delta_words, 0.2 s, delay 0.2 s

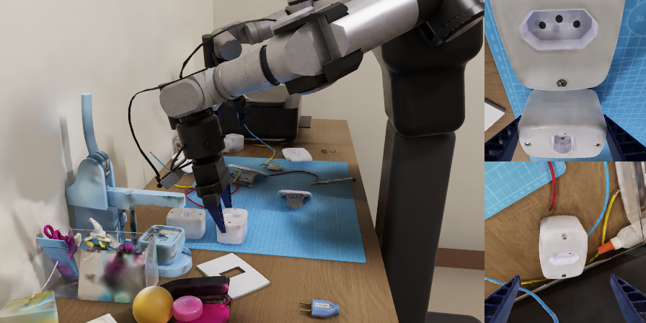R -42 381 1492, 1 97 24, -82 -13 56, 88. L -36 441 883, 20 98 -3, 15 0 99, 79. Camera 481, 0 33 94, 100 0 0

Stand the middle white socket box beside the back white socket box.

R left 1 away 2 tipaway 0 close 1 L right 0 close 34
